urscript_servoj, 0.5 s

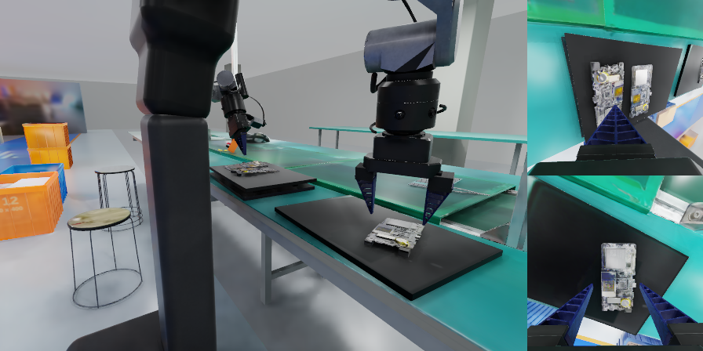R joints -30 -96 71 -103 -83 29 -91, 238 -459 53, 17 7 -98, 38 -93 0, 87. L joints 0 38 -10 -125 57 88 60, 235 158 91, 8 -44 -90, -2 -90 44, 0. Camera -213 -724 232, 50 83 -23, 86 -52 0
servoj([-0.5195, -1.6725, 1.2347, -1.8011, -1.4467, 0.5129, -1.5854]) # right
rq_move(41) # right
servoj([-0.0064, 0.6712, -0.1729, -2.1875, 0.9929, 1.5357, 1.0422]) # left
rq_move(255) # left

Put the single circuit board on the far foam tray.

servoj([-0.5183, -1.6745, 1.2388, -1.8003, -1.4419, 0.5209, -1.5802]) # right
rq_move(43) # right
